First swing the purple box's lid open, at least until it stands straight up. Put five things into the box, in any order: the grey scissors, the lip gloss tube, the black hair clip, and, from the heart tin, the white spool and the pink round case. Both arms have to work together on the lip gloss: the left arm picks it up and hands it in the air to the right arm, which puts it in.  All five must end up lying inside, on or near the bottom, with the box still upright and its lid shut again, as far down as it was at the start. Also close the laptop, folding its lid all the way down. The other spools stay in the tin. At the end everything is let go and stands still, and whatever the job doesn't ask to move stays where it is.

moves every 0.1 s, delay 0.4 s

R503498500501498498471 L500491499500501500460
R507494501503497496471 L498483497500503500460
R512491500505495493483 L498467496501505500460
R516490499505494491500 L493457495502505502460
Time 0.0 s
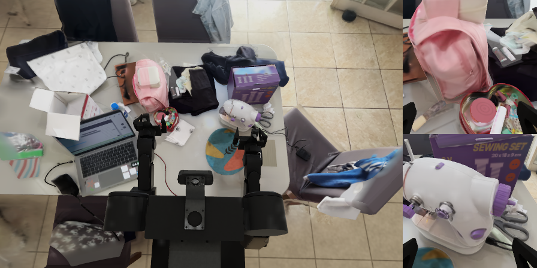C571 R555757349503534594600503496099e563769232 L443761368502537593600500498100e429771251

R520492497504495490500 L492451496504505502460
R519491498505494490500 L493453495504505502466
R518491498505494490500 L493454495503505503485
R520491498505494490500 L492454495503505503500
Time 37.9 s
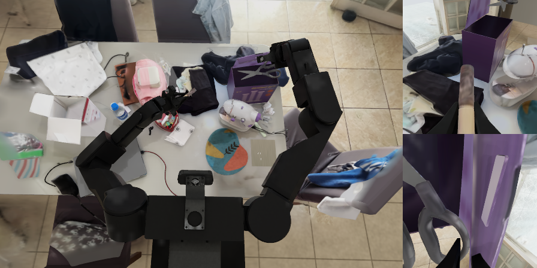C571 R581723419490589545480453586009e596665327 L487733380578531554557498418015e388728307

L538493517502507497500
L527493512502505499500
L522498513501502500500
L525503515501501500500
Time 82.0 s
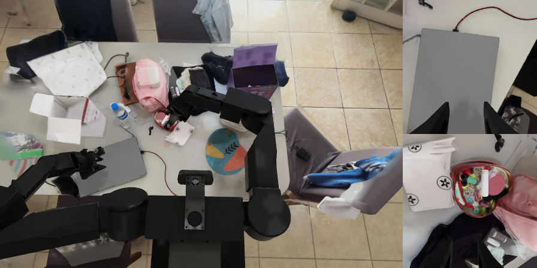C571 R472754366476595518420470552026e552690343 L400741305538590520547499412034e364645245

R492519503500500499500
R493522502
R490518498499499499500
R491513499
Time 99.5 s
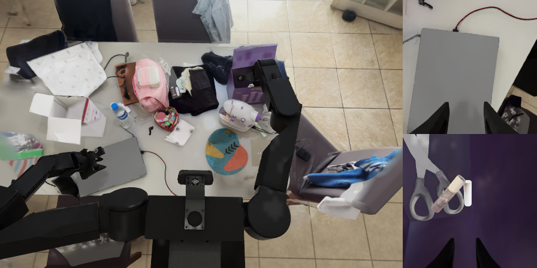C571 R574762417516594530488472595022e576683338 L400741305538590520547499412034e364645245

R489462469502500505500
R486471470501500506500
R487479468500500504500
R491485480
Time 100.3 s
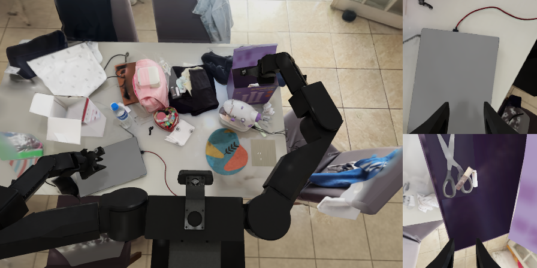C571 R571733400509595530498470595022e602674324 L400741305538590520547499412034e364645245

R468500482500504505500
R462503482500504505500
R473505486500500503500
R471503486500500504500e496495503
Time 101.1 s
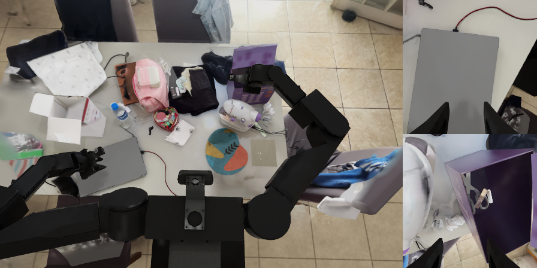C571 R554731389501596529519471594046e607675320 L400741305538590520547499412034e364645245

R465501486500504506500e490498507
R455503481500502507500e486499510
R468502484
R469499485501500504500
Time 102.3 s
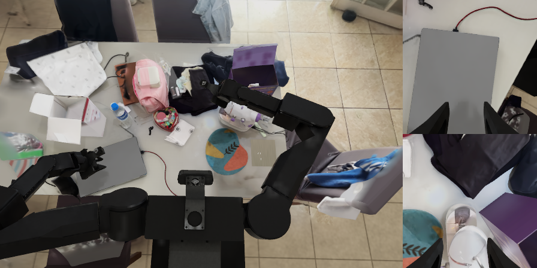C571 R520735377487594532546477586046e596678328 L400741305538590520547499412034e364645245

R466500488501505507500e478505511
R456504483501504508500e471509513
R468504483500499504500
R472512487499500504500
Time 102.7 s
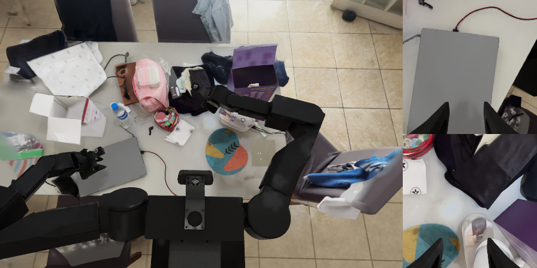C571 R510737373484593532553481582046e590681332 L400741305538590520547499412034e364645245

R473515494500505506500
R462520492499505507500
R472512493499501504500
R477512499500503504500
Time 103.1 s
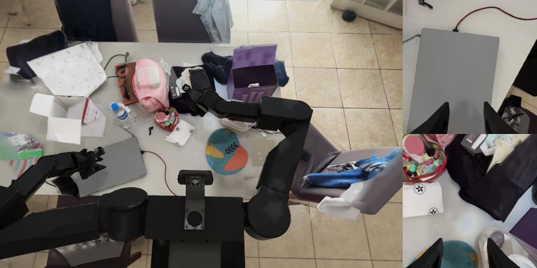C571 R498738370478591535562485577046e582684336 L400741305538590520547499412034e364645245

R476514505501507506500
R466522500499507507500
R472515496499503505500
R476512500500504505500
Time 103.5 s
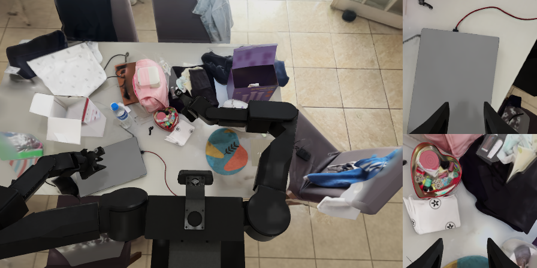C571 R488744368473589536567490574046e574692338 L400741305538590520547499412034e364645245

R474513505501508506500
R465520501499508507500
R471512496499503506500e477526496
R477511502500504505500e481524494
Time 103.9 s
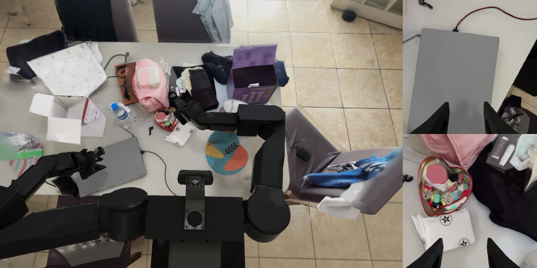C571 R479751367470587538573495568046e566701339 L400741305538590520547499412034e364645245

R477515507500507506500
R469521503499507506500
R475512498499503504500
R484510503500502502500
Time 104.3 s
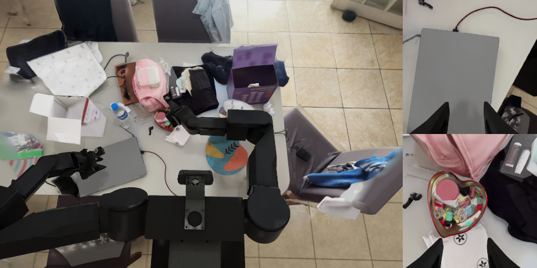C571 R469758368467585541578501562046e557710338 L400741305538590520547499412034e364645245

R488510509501503502500
R488515506500503502500
R485511501
R488506503
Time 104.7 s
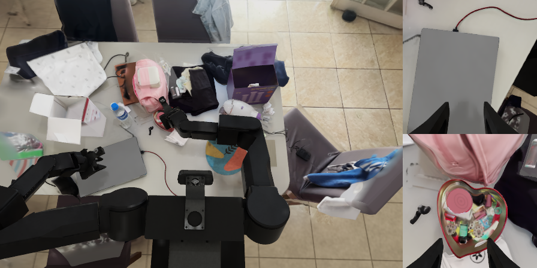C571 R460765368464583543582506558046e550718336 L400741305538590520547499412034e364645245

R492503505
R493503503
R492504502
R492504501
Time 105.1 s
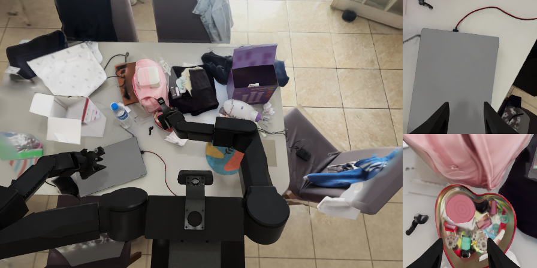C571 R457770370464582544583506556046e546721335 L400741305538590520547499412034e364645245

R492504502
R492503502
R494501501
R495499500
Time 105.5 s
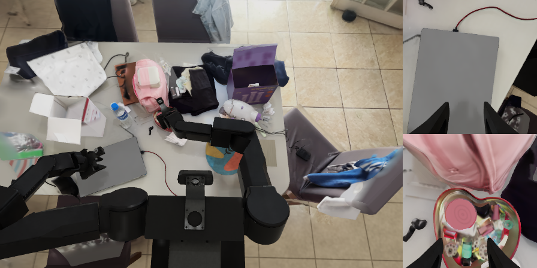C571 R455773371464582544583506555046e544722334 L400741305538590520547499412034e364645245

R496498500
R496498500
R496497500
R496497500
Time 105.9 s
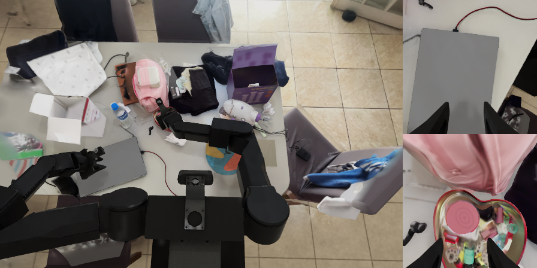C571 R454774371465582544583506555046e543723334 L400741305538590520547499412034e364645245

R497497500
R498499501
R499499501
hold
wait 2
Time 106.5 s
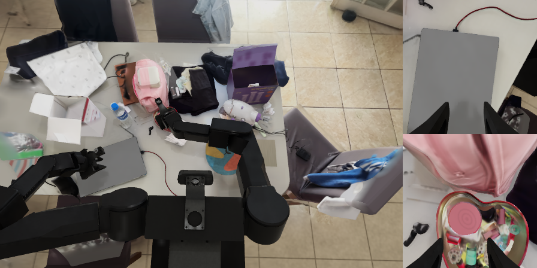C571 R453774371464582544583507555046e542723334 L400741305538590520547499412034e364645245

hold
R499501501
R498503503499499501500
R496507506498498501500
R497510509497498501500
R497512509497498500500
R498512509
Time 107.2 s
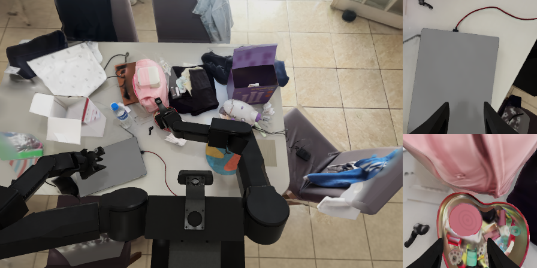C571 R453774371463582544583507556046e542723334 L400741305538590520547499412034e364645245

R499508506
R498508503
R497508502
R498508501
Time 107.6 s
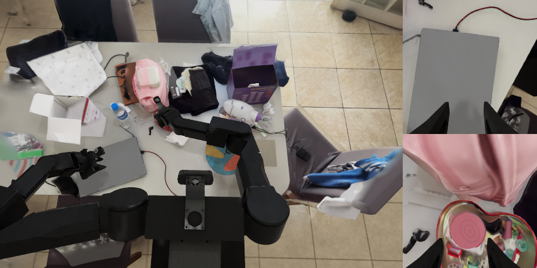C571 R451777374460582541580509559046e541723333 L400741305538590520547499412034e364645245

R499508502
R499508503
R499508502
R499506502
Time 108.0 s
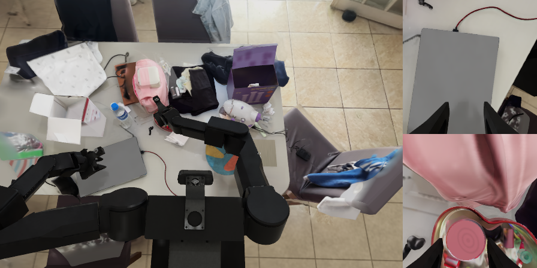C571 R449779376461582541580509559046e539723333 L400741305538590520547499412034e364645245

R499505501
R500504501
R500503500
R500502499
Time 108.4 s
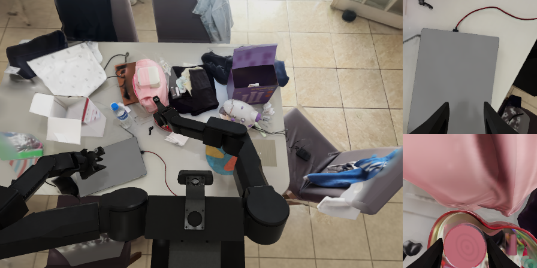C571 R449781377461583541580509559046e537724333 L400741305538590520547499412034e364645245

hold
hold
hold
hold
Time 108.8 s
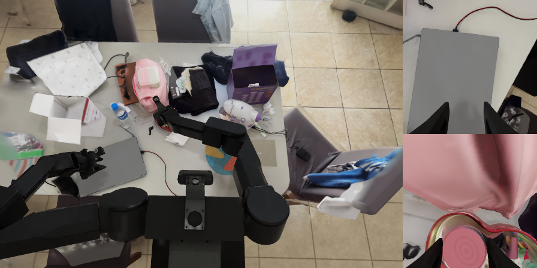C571 R449782377461583541580509559046e536724332 L400741305538590520547499412034e364645245

hold
R500501500499500501495
R500500500499500501495
R502500501500500500494
R502500502500500500494
R502500501500500500495
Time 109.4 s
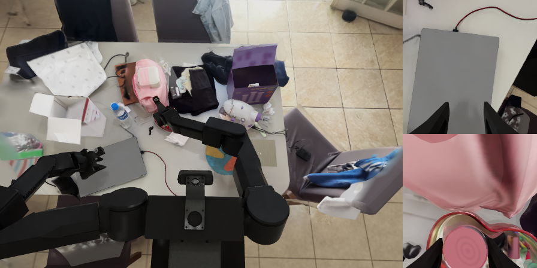C571 R448782377461583540580510559045e536724332 L400741305538590520547499412034e364645245

R502500502500500500494
R501500501500500500494
R501499501500500500495
R501500501500500500495
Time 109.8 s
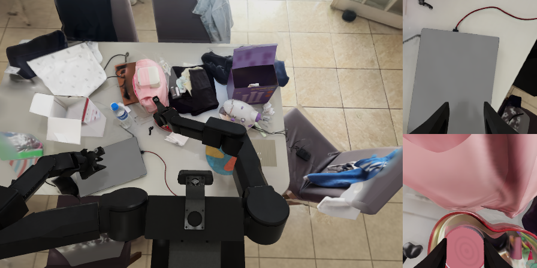C571 R448782377460583540580511559036e536724332 L400741305538590520547499412034e364645245

R500499501501500500507
hold
hold
hold
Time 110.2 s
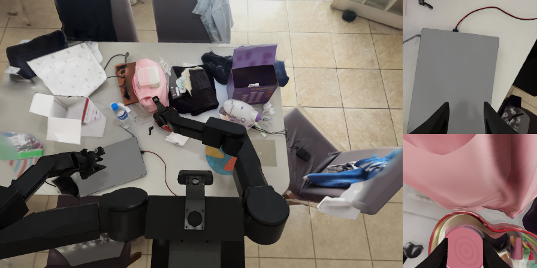C571 R448782377460583539580511559035e536724332 L400741305538590520547499412034e364645245

R501495500
R501491499
R503480498
R504471496
R510455497
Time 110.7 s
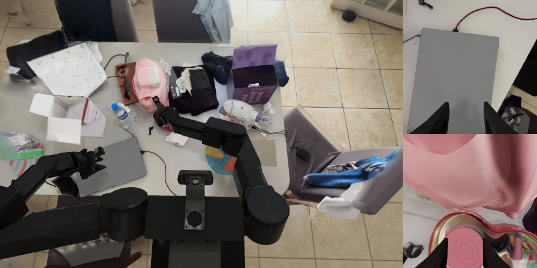C571 R448782377460583539580511559035e537724332 L400741305538590520547499412034e364645245

R516448495
R525446492502496500500
R530447489502494499500
R537451491504490496500
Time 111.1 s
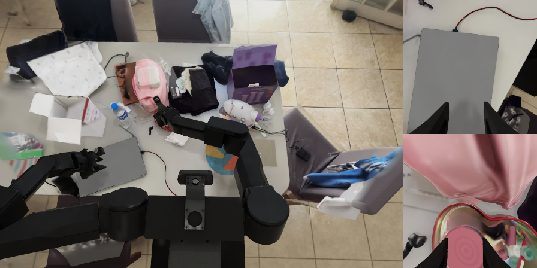C571 R450778375462584538581511558035e540722334 L400741305538590520547499412034e364645245

R541456491504486493500e547470506
R547461493504485491500e548469502
R547463493504486492500
R549461495504486491500
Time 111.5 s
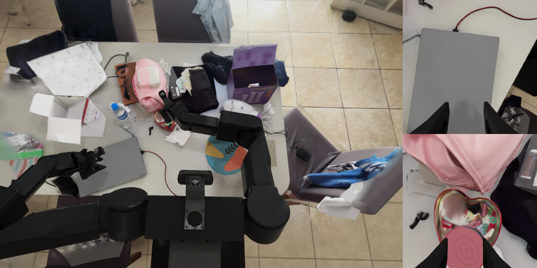C571 R462760372463585537579508561035e553714337 L400741305538590520547499412034e364645245

R548460495505485491500
R543469498504488492500
R538477500503491493500
R533482501502492494500
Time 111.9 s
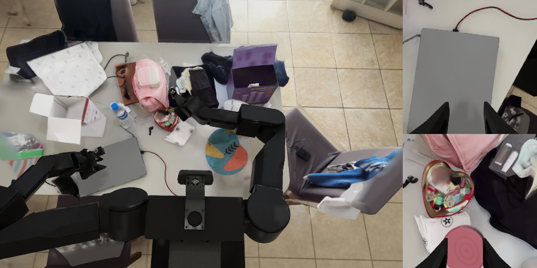C571 R480748369467589532566497575035e571702337 L400741305538590520547499412034e364645245

R534485506502492494500
R536487512503493494500
R538489515503495494500e524474487
R526493513502499497500e515478492
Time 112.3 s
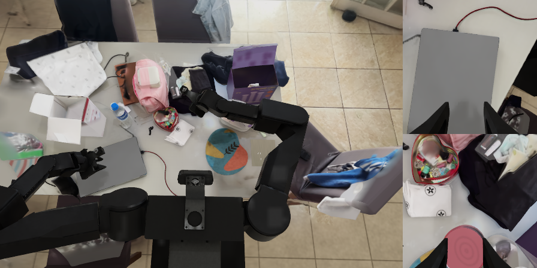C571 R496738368472591530552489585035e585690334 L400741305538590520547499412034e364645245

R529494514502499496500
R531496512500495494500
R541494518501496493500
R530494517502500496500
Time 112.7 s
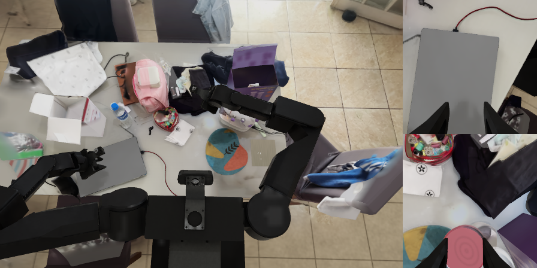C571 R508733371474592529541483590035e594683330 L400741305538590520547499412034e364645245

R528495515501499496500
R531495513501495495500
R541491519502497494500
R532493516502501496500
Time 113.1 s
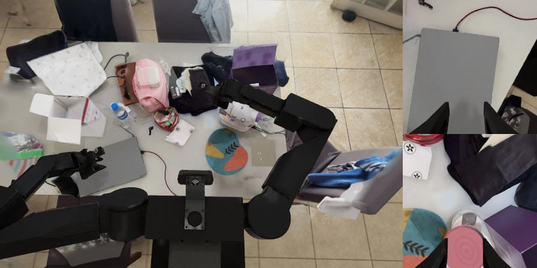C571 R519731374478593528533480592035e600678326 L400741305538590520547499412034e364645245

R528495515502499496500
R531495513501494495500
R541492519502496494500
R533492517503501496500
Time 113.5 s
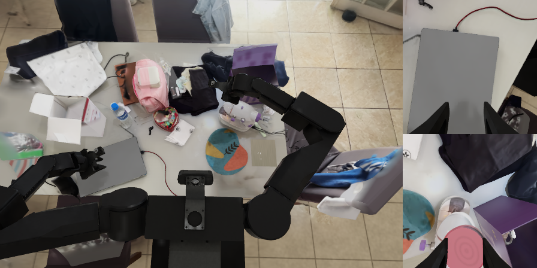C571 R530730378481594527525478594035e604675323 L400741305538590520547499412034e364645245

R530494514502500496500
R531495513501495495500
R541491519502497494500
R532492516502501496500
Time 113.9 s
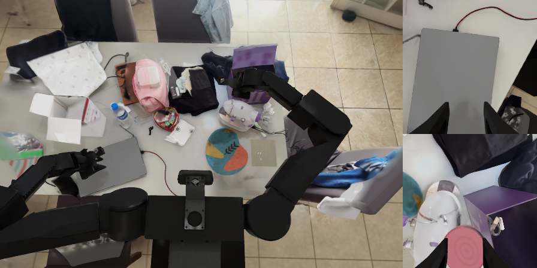C571 R540728382483595527517476596035e606672320 L400741305538590520547499412034e364645245

R529495516501500496500
R529497518501495495500
R533495523502497494500
R522498529502497495500
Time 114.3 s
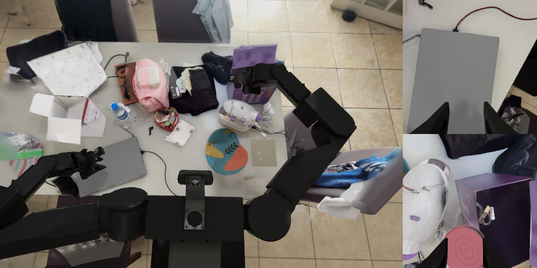C571 R551726386487595527508474596035e608670319 L400741305538590520547499412034e364645245

R510503535502496496500
R503505536501497498500
R501507532501498498500
R503512527500499498500
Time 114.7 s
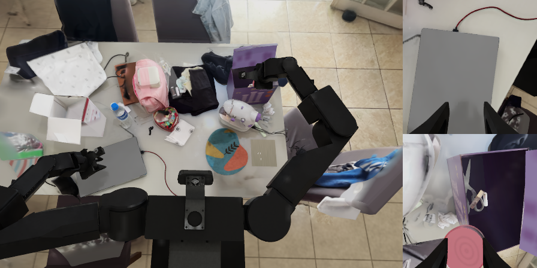C571 R563727392492596527500473596035e607669319 L400741305538590520547499412034e364645245

R500512522499499499500
R498509519
R498507515500500500500
R500505510
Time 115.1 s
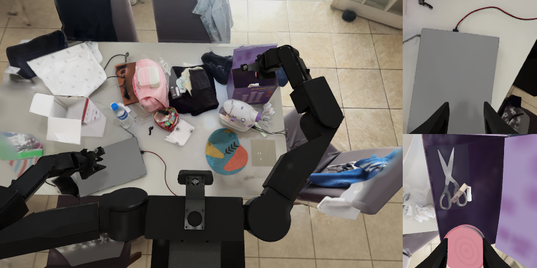C571 R566728404495595529491470595035e598669326 L400741305538590520547499412034e364645245

R500505507500499499500
R500504508e484492507
R498504508499499498500e482490507
R501501508500499496500
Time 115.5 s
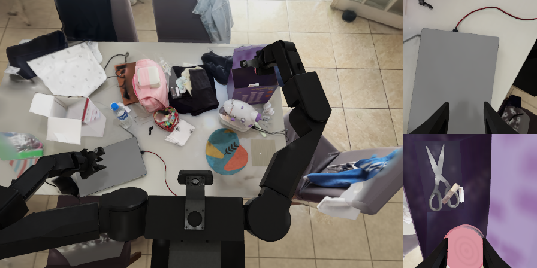C571 R567731411495595530490470595035e591669331 L400741305538590520547499412034e364645245

R500495511502499497500
R502497508501500497500
R501497505
R499495504
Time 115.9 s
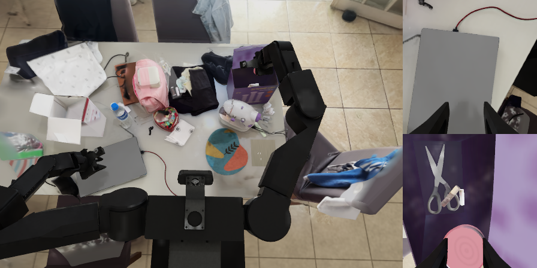C571 R566735413494596528488472595035e587669333 L400741305538590520547499412034e364645245

R500495503
R501495503
R500495502
R500495502
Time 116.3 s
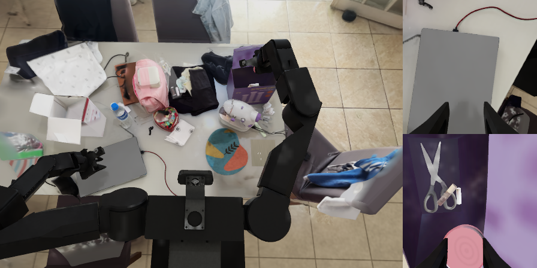C571 R567735415496596528488472595035e583668334 L400741305538590520547499412034e364645245

R498496502
R498498501
hold
hold
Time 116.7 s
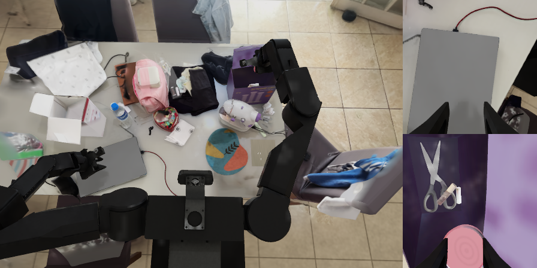C571 R567735415496596528488472595035e583668335 L400741305538590520547499412034e364645245

hold
hold
hold
hold
